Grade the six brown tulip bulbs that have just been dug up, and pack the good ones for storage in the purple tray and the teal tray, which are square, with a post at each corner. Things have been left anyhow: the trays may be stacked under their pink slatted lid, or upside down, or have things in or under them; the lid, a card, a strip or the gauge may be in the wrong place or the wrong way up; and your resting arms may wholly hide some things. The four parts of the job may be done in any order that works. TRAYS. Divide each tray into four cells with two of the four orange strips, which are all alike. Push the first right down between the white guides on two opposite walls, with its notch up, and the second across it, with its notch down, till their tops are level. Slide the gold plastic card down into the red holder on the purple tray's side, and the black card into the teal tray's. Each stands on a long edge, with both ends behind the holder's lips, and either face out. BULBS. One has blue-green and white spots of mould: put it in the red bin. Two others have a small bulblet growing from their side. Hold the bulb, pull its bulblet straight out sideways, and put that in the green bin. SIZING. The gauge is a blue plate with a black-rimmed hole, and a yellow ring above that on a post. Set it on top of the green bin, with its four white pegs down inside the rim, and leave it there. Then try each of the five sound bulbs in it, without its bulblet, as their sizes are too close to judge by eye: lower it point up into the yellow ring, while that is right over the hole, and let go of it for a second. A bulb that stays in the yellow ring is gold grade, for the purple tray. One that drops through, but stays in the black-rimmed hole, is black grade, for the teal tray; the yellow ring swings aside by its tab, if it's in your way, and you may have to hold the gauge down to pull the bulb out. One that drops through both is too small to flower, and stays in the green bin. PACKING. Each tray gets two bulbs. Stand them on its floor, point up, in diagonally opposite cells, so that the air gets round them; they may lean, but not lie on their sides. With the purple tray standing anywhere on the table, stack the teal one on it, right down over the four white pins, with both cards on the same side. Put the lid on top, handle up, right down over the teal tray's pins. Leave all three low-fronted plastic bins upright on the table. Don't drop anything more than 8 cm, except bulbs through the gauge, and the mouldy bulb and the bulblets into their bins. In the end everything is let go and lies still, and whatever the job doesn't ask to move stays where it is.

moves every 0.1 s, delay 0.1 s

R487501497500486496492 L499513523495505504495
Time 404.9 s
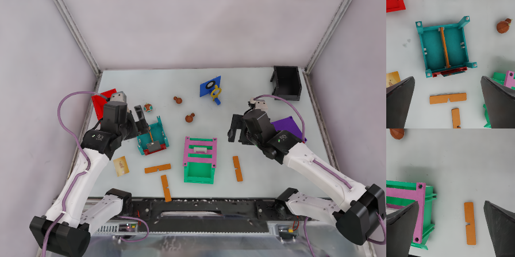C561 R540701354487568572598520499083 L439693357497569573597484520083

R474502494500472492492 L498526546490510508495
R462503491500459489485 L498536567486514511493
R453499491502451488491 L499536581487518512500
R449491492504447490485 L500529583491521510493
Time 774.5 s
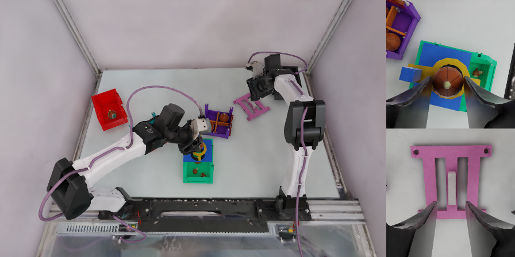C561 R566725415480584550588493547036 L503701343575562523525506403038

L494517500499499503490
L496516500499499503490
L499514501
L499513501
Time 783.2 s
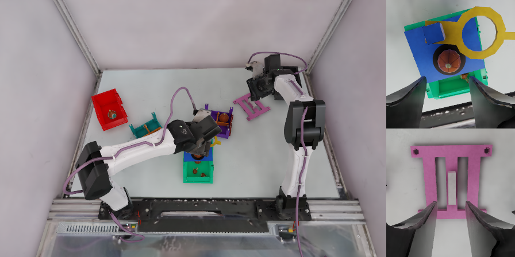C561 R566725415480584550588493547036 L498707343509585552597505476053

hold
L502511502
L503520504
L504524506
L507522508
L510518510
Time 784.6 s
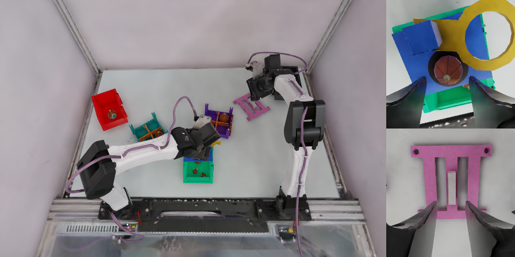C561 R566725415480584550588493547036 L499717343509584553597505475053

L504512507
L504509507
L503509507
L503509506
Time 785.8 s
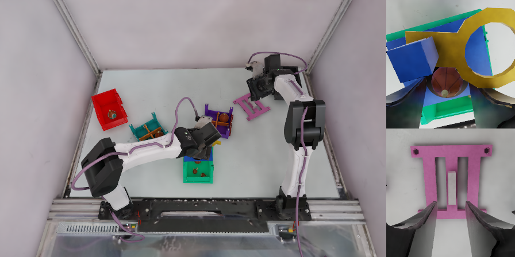C561 R566725415480584550588493547036 L500721345509585552597505475053

hold
L500499499500499500460
L499500499500499500460
L499499500500499500460
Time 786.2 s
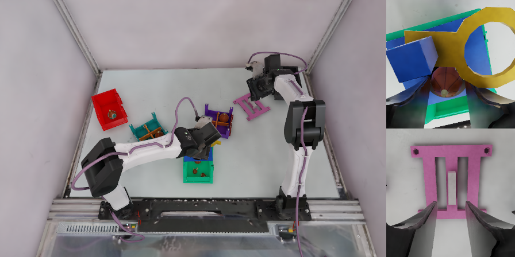C561 R566725415480584550588493547036 L500721345509585552597505475041

L499499500500500500462
L499499500500500500462
L500499500500500500462
L499499500
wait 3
L499494500
L499488500
L499488500
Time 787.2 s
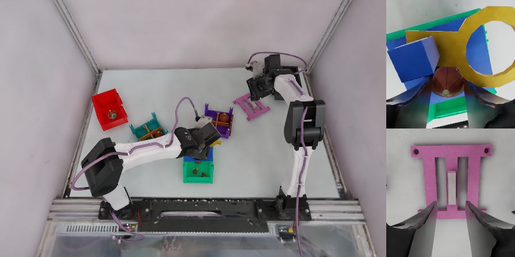C561 R566725415480584550588493547036 L500721345509585552597505475038

L500488500
L502488501
L503488501
L503489502
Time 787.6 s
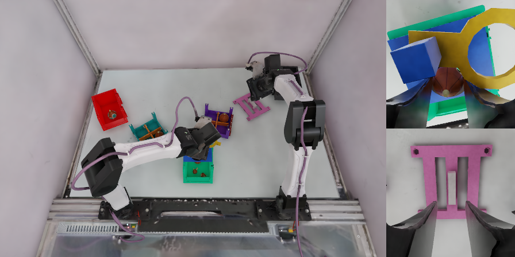C561 R566725415480584550588493547036 L499721344508586551597506475038

L504488502
L504489502
L504491502
L503494501
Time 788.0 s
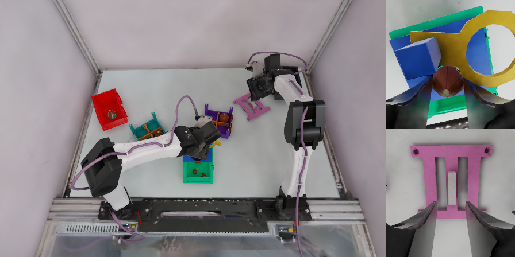C561 R566725415480584550588493547036 L499719345508586551597506475038

L502496501
L501498501
hold
hold
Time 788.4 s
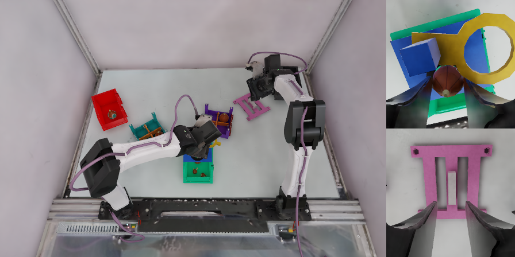C561 R566725415480584550588493547036 L500718345509585552597505475038

hold
L502490501
L503480502
L501466499
L497458495499499501490
L483461491498494503490
L472466490498489504490
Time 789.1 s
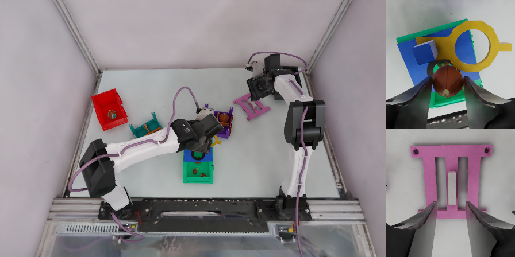C561 R566725415480584550588493547036 L502707346511584553597502476038

L450484492497478505490
L434496495498469506490
L420510504498459507490
L411522508498453508490
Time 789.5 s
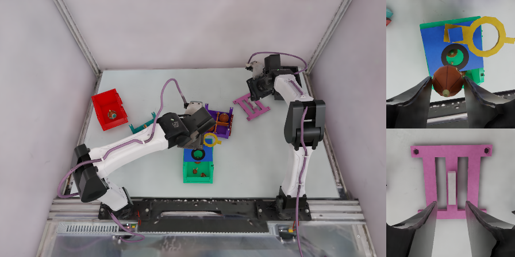C561 R566725415480584550588493547036 L491697344504585553600500492038

L411533514498450509490
L414537518498449509490
L420537526499449508490
L425536532499450508490
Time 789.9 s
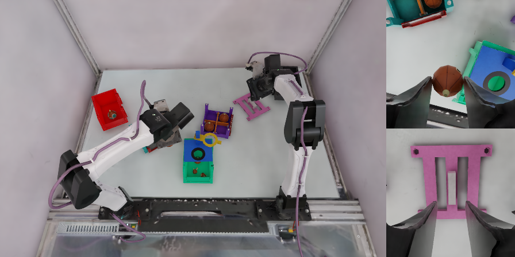C561 R566725415480584550588493547036 L466703348478586547592503539038

L431537539499451508490
L436542543497452509490
L444541546497455508490
L452534550500458506490
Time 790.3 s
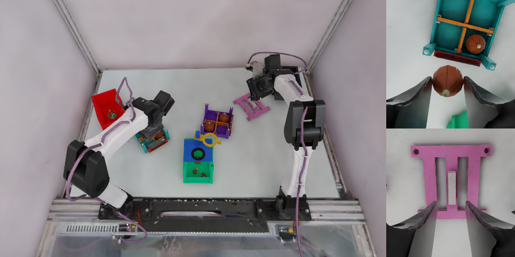C561 R566725415480584550588493547036 L446712359455585527561507579038

L461528545502465506490
L466528536501471506490
L472535521499480506490
L476541512498486506490
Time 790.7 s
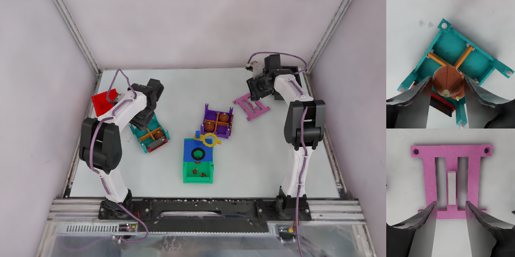C561 R566725415480584550588493547036 L435720373448585512531505595038

L482533503498492506490
L486525499497495506490
L489519494496497506490
L489517491495498506490
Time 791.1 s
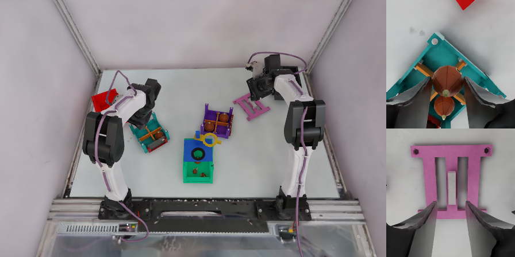C561 R566725415480584550588493547036 L433725377448585510523503597038

L489517490494498506490
L489517489494499506490
L490515490494499506490
L492511492495499504490
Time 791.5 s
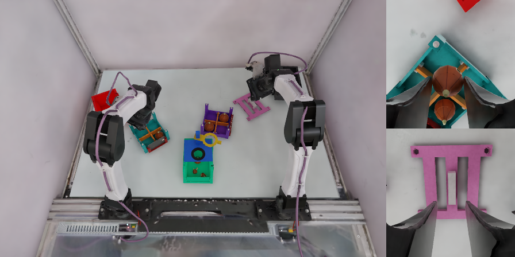C561 R566725415480584550588493547036 L432727376446584508522505597038

L495503497498499502490
L498499498
L499498498
L500498498
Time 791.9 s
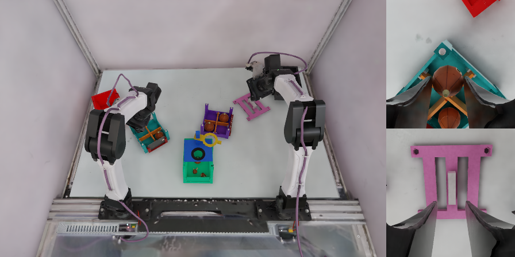C561 R566725415480584550588493547036 L430729375443582505521508598038

L501499498
L501499498
L501499498
L501499499
hold
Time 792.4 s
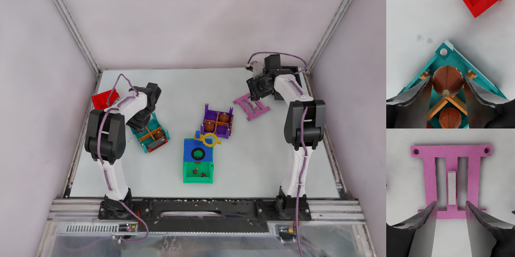C561 R566725415480584550588493547036 L430729375443582505521508598038

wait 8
L501505499
L501511499
L501514499
L502514503
L503510506
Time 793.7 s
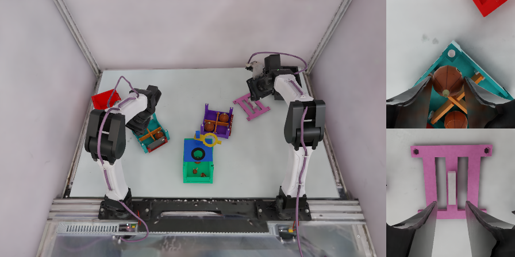C561 R566725415480584550588493547036 L429732372443582503521511597038

L503510507
L503511507
L503512506
L502514505
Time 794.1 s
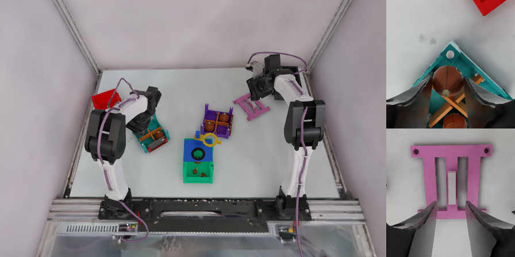C561 R566725415480584550588493547036 L429733373443582504521509597038

L502515505
L502516504
L502514504
L502512504
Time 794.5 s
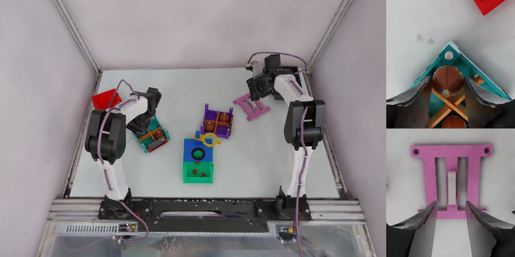C561 R566725415480584550588493547036 L430735373443582505521508598038

L502510504
L502509503
L502509503
L502508502
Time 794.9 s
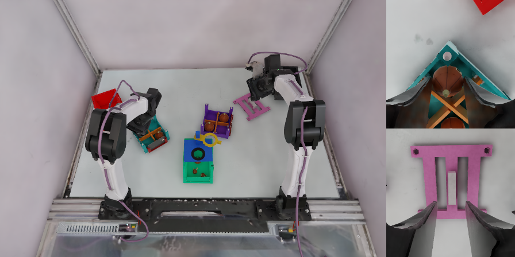C561 R566725415480584550588493547036 L430736374443582505521508598038

L502505502
L501502502
L501500501
hold
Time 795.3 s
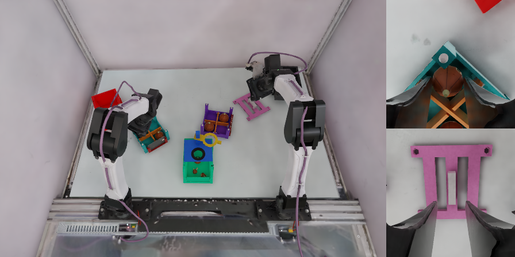C561 R566725415480584550588493547036 L430738374443582505521508598038

hold
hold
L501499499500501500514
L501500499500501500507
L501500499500501500507
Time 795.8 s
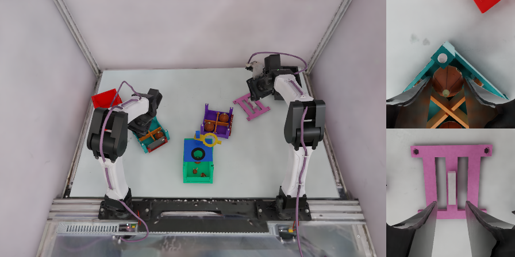C561 R566725415480584550588493547036 L430738374443582505521508598038

hold
hold
hold
hold
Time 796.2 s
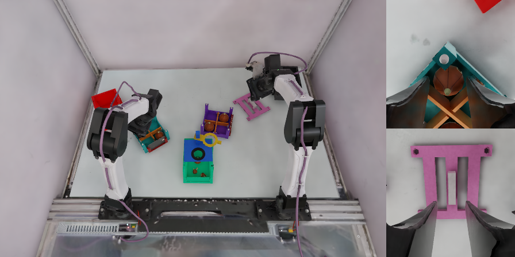C561 R566725415480584550588493547036 L430738374443582505521508598045

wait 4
L499489500
L498479500
L498470500
L498460500
L499456503
L499457503
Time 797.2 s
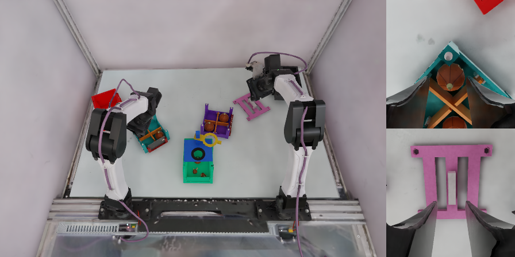C561 R566725415480584550588493547036 L430734373443582505521509597045

L493453506495510491500
L487449508488520482500
L482452512484528474495
L481458511482534470495
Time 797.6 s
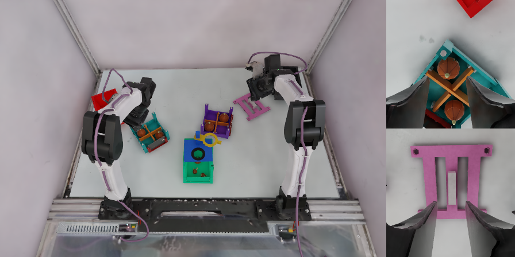C561 R566725415480584550588493547036 L429725375448586505527511596045

L487478507480539468494
L493497504477543466500
L494523504475544465495
L493537503474544464500
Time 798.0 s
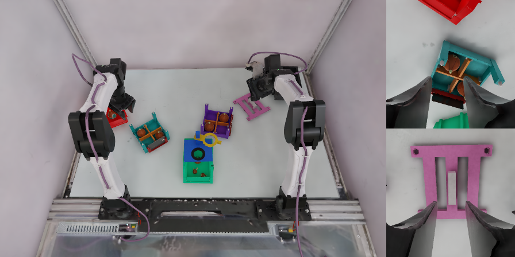C561 R566725415480584550588493547036 L419715383479598502560512579038

L498528499482532473500
L503512496490521482500
L508496493496512489500
L507489497500506494500
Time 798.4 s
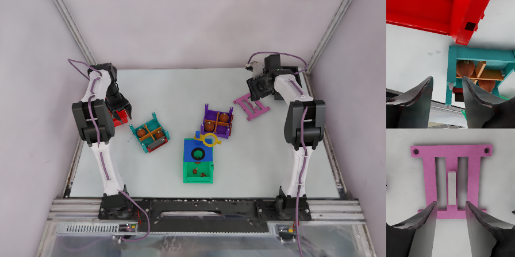C561 R566725415480584550588493547036 L416727384500599484581509557036

L505490501501503496500
L503491503502502497500
L503492503
L502496502
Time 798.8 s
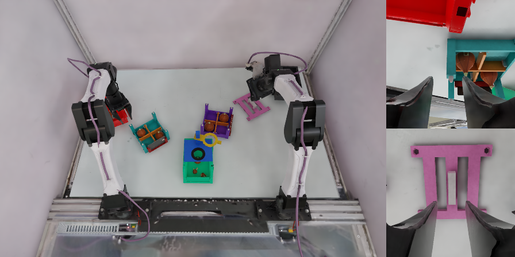C561 R566725415480584550588493547036 L417725383503599485584506554036

hold
hold
hold
hold
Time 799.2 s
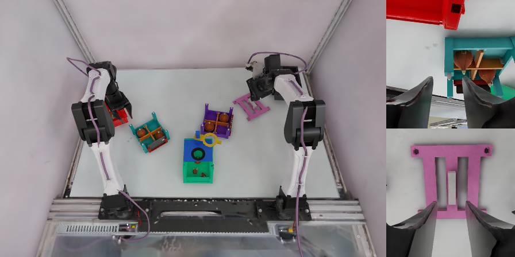C561 R566725415480584550588493547036 L418724384504599485584504553036

L503509496501499501500
L506516492502499502500
L507519490503499502500
L507516495505499503500
L506512503507499503500
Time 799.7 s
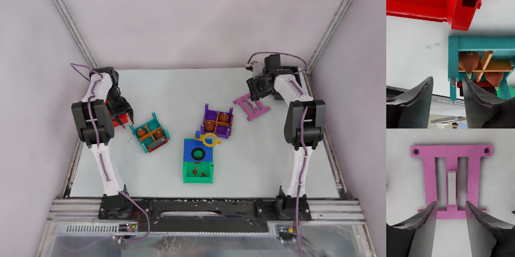C561 R566725415480584550588493547036 L419729379505598482585506553036

L504511504507499503500
L503511503506498503500
L502508502504498503500
L501506503504498503500
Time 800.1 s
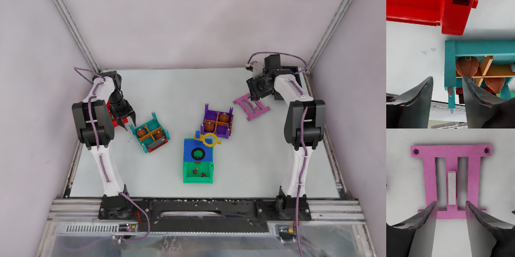C561 R566725415480584550588493547036 L421733378504599485585505552036

L501505503504498503500
L502507500503498502500
L502508498503498502500
L501505500503499502500
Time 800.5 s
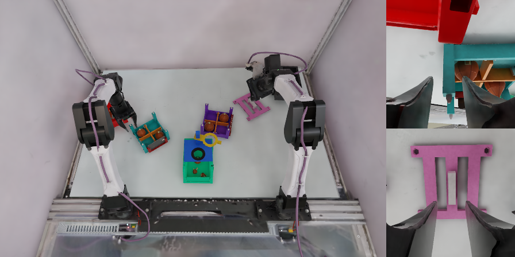C561 R566725415480584550588493547036 L422735378504599486585504553036

L501502501503499502500
L500499503503499502500
L501499503503499502500
L500499502502499502500
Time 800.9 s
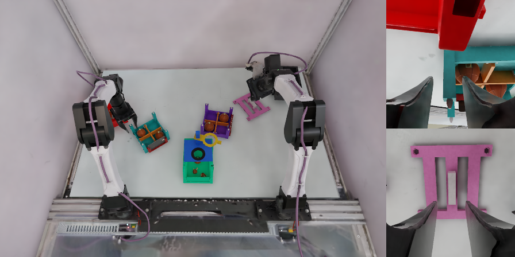C561 R566725415480584550588493547036 L422736378504599486585504553036

L500499502502499502500
L500499501502499502500
hold
hold
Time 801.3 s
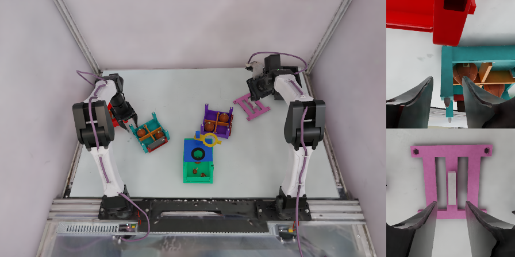C561 R566725415480584550588493547036 L422735378504599488585503553036

hold
L499502500
L499502499
hold
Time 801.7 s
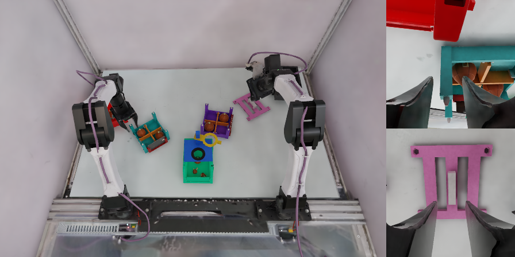C561 R566725415480584550588493547036 L422735378503599489584503554036

hold
hold
hold
L500501500499500500464
L500501500499500500464
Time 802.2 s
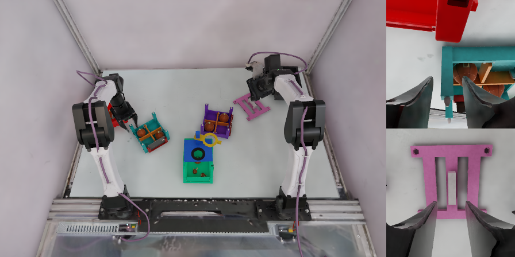C561 R566725415480584550588493547036 L422735378503599489584504554030

L500501500499500500476
L500500500500500500487
L500500500500500500487
L500500500500500500487
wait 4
L500491501
L500481502
L500471502
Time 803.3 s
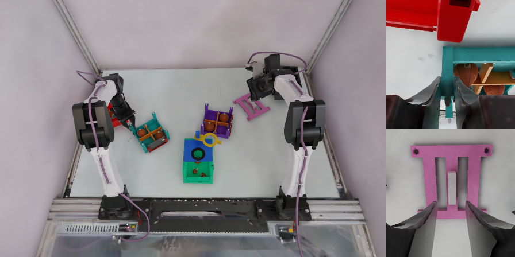C561 R566725415480584550588493547036 L422735378502599489584505554014

L501462502
L520451505499495499490
L538443506499490498490
L560443508498484498490
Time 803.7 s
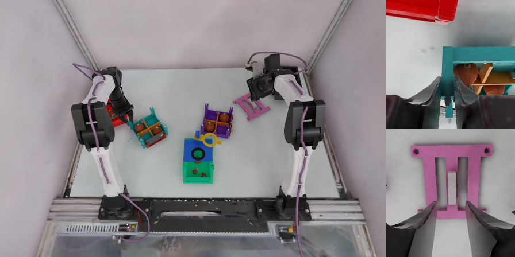C561 R566725415480584550588493547036 L422726382499600491583506555014

L572451506497480497490
L579467501494475496490
L581480499493472495490
L582488497493470494490
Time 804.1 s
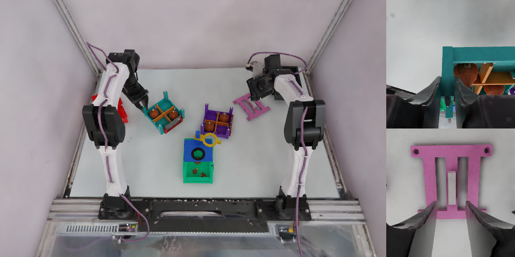C561 R566725415480584550588493547036 L443710387499600497576503565014

L584490497495469493490
L573491496497472493490
L561493496497475493490
L550495496497478493490
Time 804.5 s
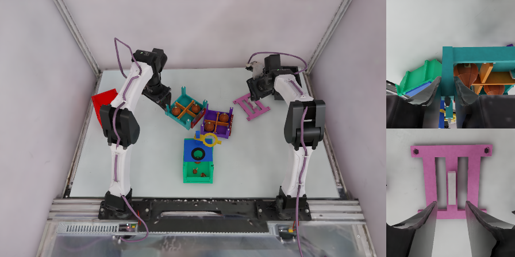C561 R566725415480584550588493547036 L464708385500600496562503579014

L545495498498480494490
L554497494497478494490
L566497489497476494490
L570500484497476494490
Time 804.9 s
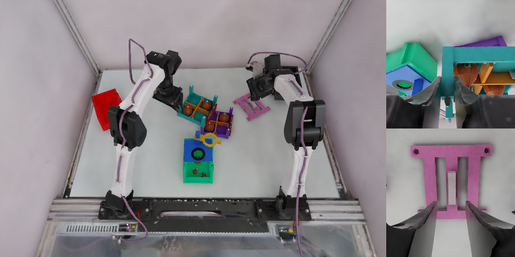C561 R566725415480584550588493547036 L479707382503600495545503589014

L566502482496477494490
L548509489496480494490
L534518496497482495490
L518518503498486495490
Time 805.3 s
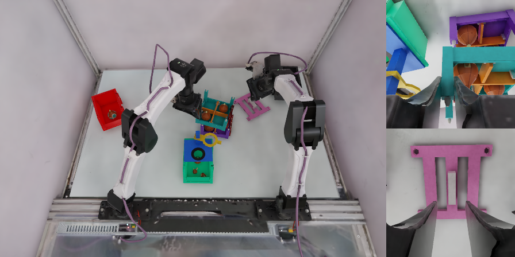C561 R566725415480584550588493547036 L498708374504600493531505595014

L511513507499491495490
L510499509502494494490
L509493509503497494490
L508493507502498495490
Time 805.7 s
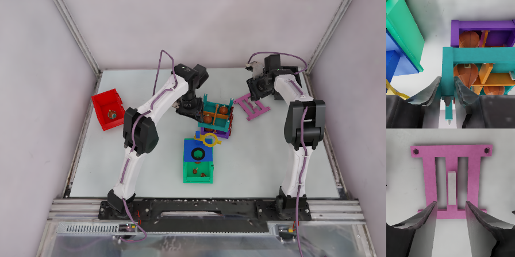C561 R566725415480584550588493547036 L499713373504599490523508597014

L507493506502498495490
L507493506502499495490
L506493505502499495490
L506493504502500496490
